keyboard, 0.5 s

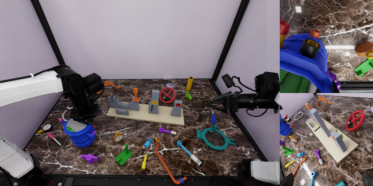R 312 420 430, -76 46 47, 64 38 67, 95. L -231 490 377, 2 100 1, 100 -2 2, 13. Camera 634, -1 65 76, 100 2 0

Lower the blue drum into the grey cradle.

L> d1 x13
